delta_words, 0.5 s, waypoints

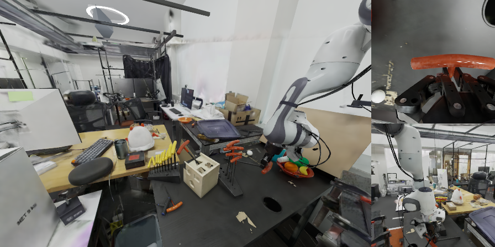R 454 464 546, -10 99 12, -78 0 -63, 14. Camera 564, 0 35 94, 100 -1 0

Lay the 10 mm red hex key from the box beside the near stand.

R left 3 down 58 tipaway 1 ccw 1 tipleft 1 close 14
